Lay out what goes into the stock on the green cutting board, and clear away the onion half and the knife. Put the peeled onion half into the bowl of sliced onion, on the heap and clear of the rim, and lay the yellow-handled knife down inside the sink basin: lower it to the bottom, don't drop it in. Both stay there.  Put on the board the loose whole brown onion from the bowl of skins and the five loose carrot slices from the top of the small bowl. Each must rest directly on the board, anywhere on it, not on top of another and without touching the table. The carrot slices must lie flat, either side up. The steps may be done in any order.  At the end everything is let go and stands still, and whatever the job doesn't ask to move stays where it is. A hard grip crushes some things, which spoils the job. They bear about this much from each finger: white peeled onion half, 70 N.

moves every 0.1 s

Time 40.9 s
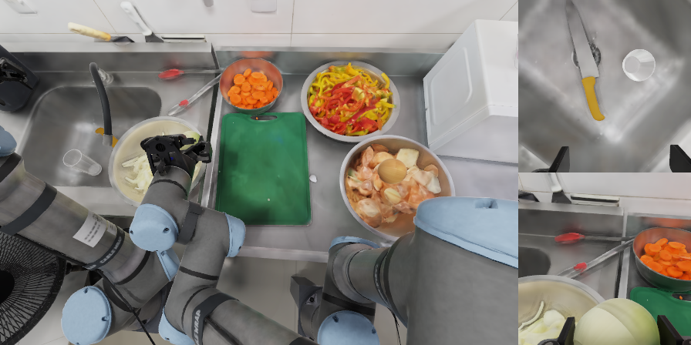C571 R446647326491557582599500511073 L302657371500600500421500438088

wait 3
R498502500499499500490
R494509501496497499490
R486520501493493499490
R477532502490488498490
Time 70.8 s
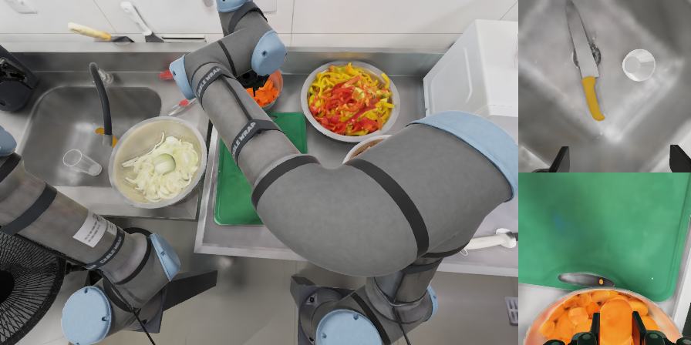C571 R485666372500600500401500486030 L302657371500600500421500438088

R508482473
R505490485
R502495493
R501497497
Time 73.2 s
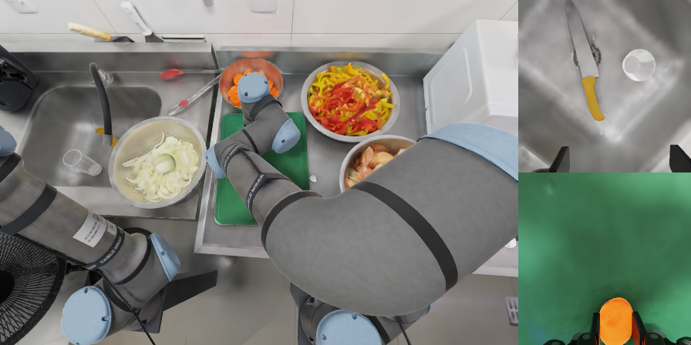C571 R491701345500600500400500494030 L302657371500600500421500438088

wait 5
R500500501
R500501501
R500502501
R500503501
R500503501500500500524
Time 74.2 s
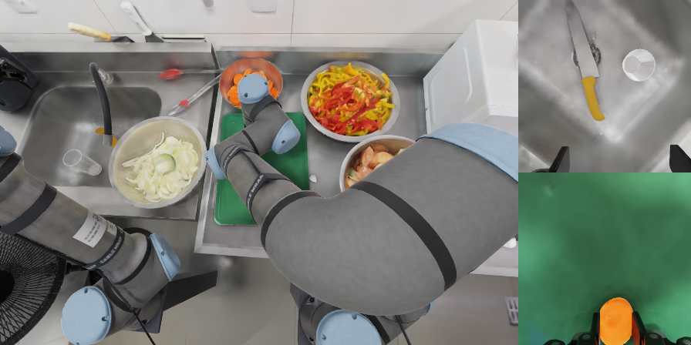C571 R491702345500600500400500494030 L302657371500600500421500438088

R500501501500500500523
R500501500500500500524
R500500500500500500524
R501500500500500500522
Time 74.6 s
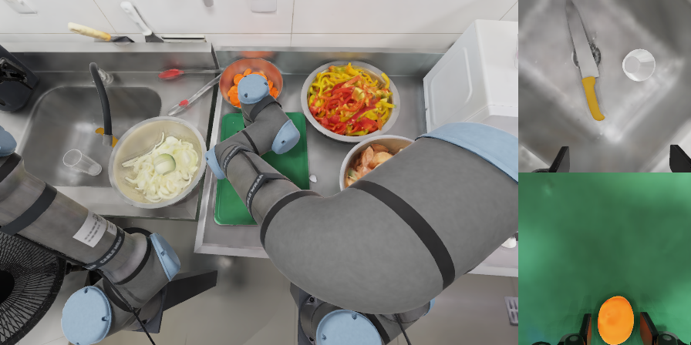C571 R491702345500600500400500494050 L302657371500600500421500438088

R501500500500500500507
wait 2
R498495505
R493481517500501500500
R487460533500502500500
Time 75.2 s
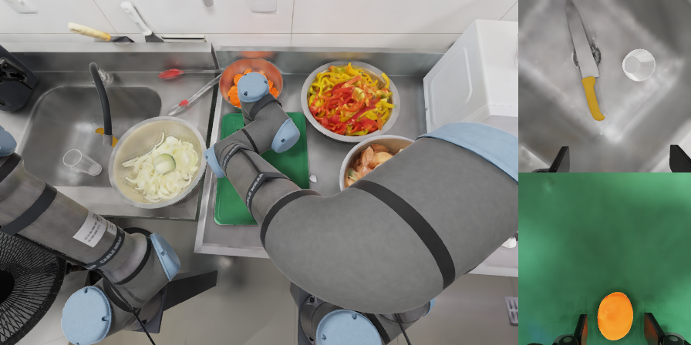C571 R491700347500600500400500494053 L302657371500600500421500438088

R482436548500503500500
R480414559500504500500
R481398561500505500500
R484391557500505500500
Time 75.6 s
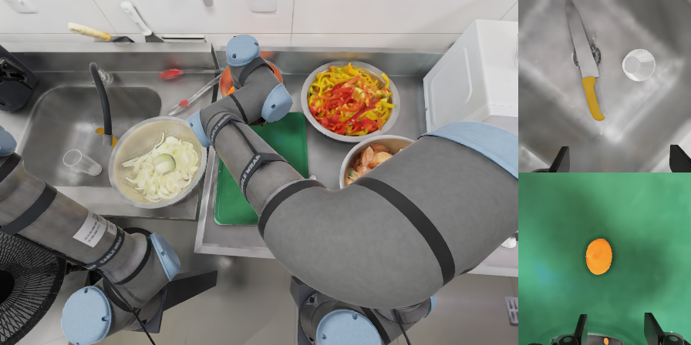C571 R486682360500600500400500497053 L302657371500600500421500438088

R489397547500505500500
R494417534500504500500
R497443521
R499466512
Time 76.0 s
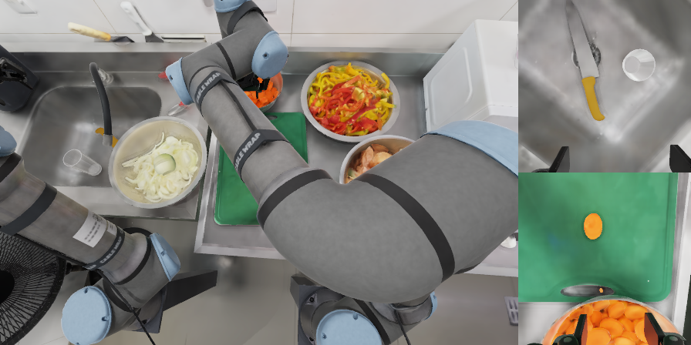C571 R484661369500600500400500500053 L302657371500600500421500438088

R500482506
R500491502
R500496501
hold
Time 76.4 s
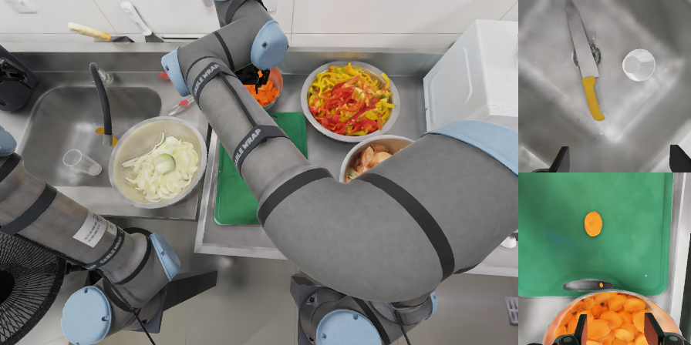C571 R484658370500600500400500500053 L302657371500600500421500438088

hold
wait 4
R498504506
R492512521
R484524543500502500500
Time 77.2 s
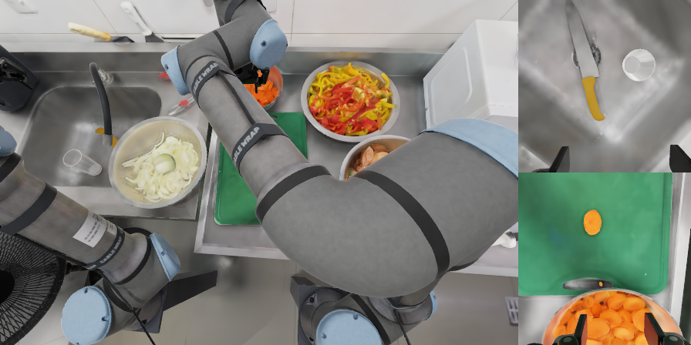C571 R483659372500600500400500501053 L302657371500600500421500438088

R477539565
R473555582500504500500
R473568590500504500500
R476576589500505500500
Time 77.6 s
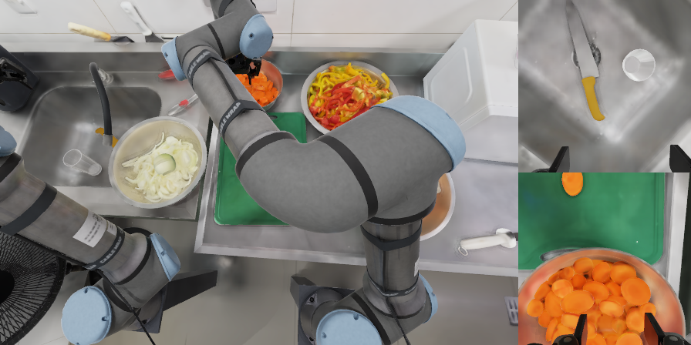C571 R478668387500600500400500503053 L302657371500600500421500438088

R480574578500504500500
R486561560500503500500
R492543539
R496526522
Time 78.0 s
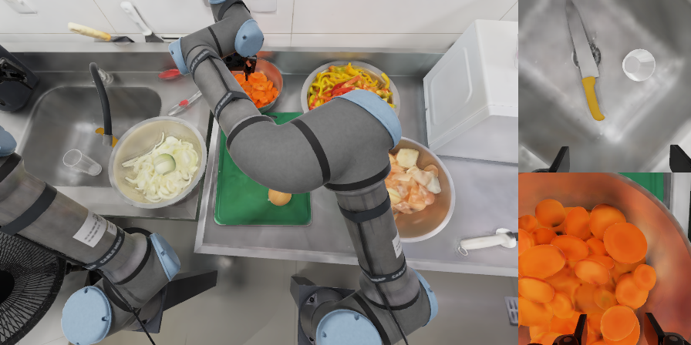C571 R473685405500600500400500506053 L302657371500600500421500438088

R498514511
R499507505
R500503502
hold
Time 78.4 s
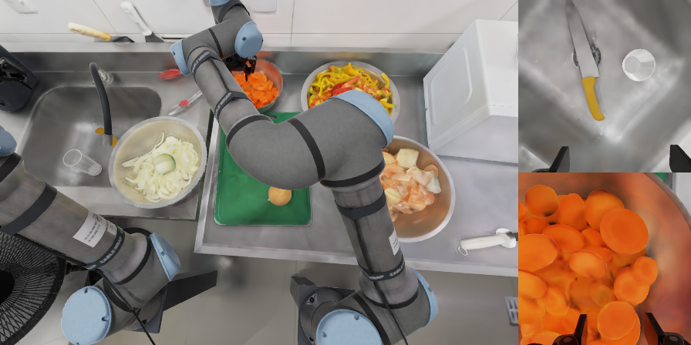C571 R473688407500600500400500506053 L302657371500600500421500438088

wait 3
R499500500
R499501500
R499502501
R499503501
R499504500
R499504500
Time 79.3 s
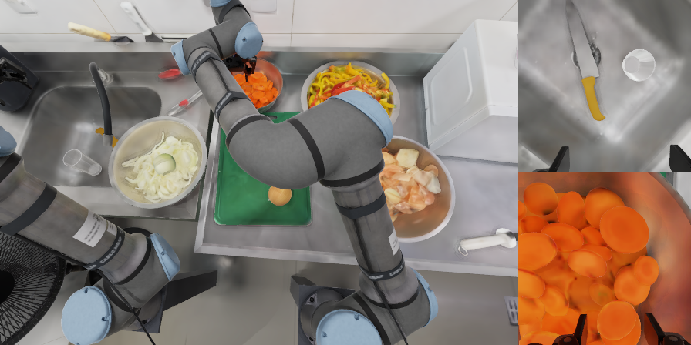C571 R473689408500600500400500507053 L302657371500600500421500438088

R499504500
R499504500
R499504499
R500503499
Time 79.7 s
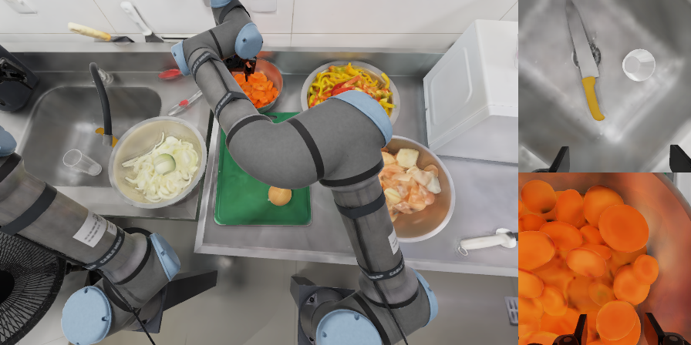C571 R472689408500600500400500507053 L302657371500600500421500438088

R500502499500500500460
R500502499500500500460
R500502499500500500460
hold
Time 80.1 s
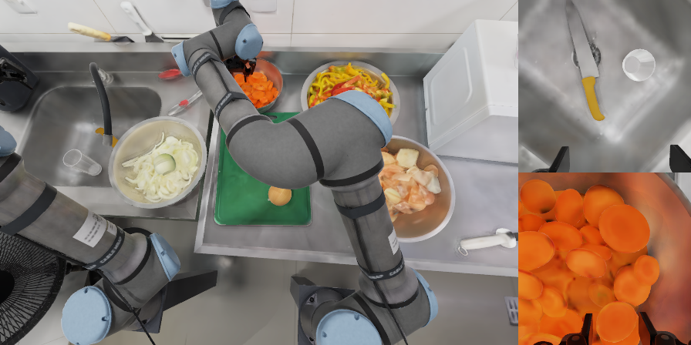C571 R472690408500600500400500507039 L302657371500600500421500438088

R500500499500500500460
R500500499500500500465
R500500499499500500465
R498492492499501500465
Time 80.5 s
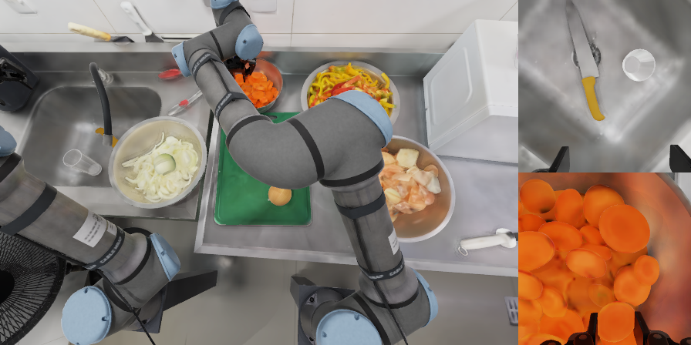C571 R472690408500600500400500507035 L302657371500600500421500438088

R495471473
R492445445499503500490
R491421418500504500490
R495410397501505500490
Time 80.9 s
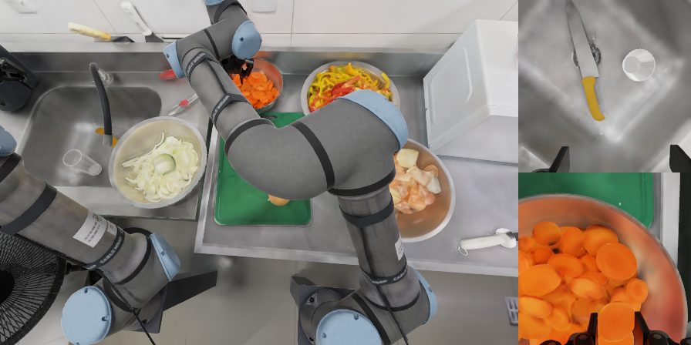C571 R471682400500600499400500508035 L302657371500600500421500438088

R498429414501504500490
R503437415501504500490
R505454432500503500490
R504468451
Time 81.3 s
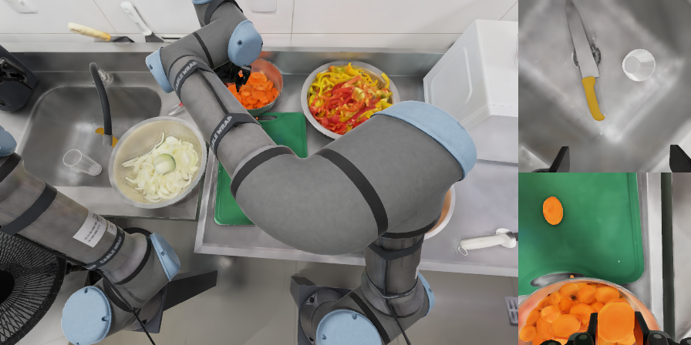C571 R471664376500600500401500512035 L302657371500600500421500438088

R503480469
R502488482
R501493491
R500496496
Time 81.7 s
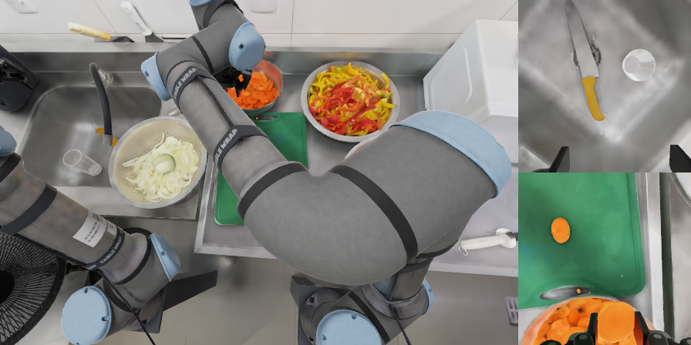C571 R472660370500600499401500513035 L302657371500600500421500438088

hold
R499500502
R500501504
R500502504
R500502504
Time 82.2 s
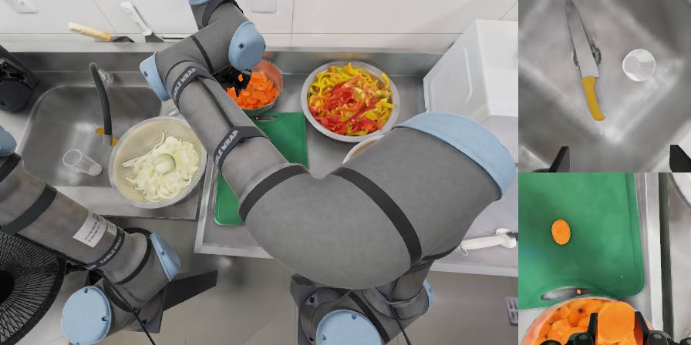C571 R472659370500600499401500513035 L302657371500600500421500438088

R500503503
R500502502
hold
hold
